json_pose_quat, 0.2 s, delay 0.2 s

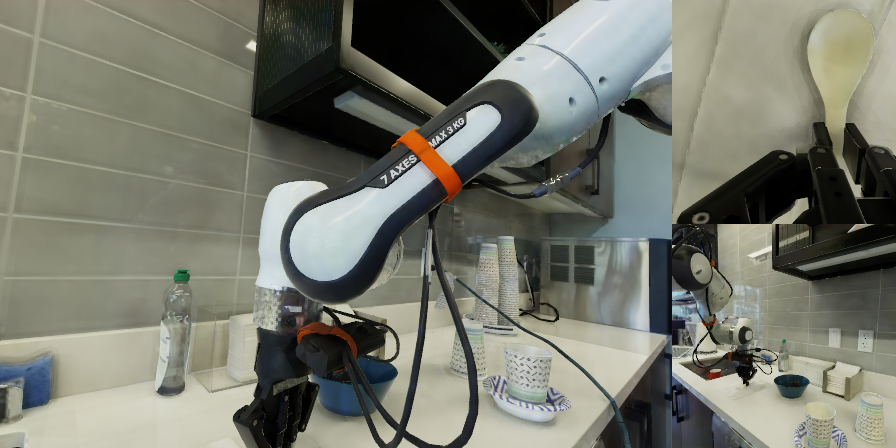R 582 304 21, -1 0 -100, -29 96 0, 11. Camera 232 538 287, 76 -65 8, -66 -75 7
{"arm": {"position": [0.582, 0.304, 0.021], "rotation": [0.003, 0.147, -0.989, 0.000], "gripper": 0.011}}

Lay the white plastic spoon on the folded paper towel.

{"arm": {"position": [0.582, 0.303, 0.021], "rotation": [0.004, 0.147, -0.989, 0.001], "gripper": 0.026}}
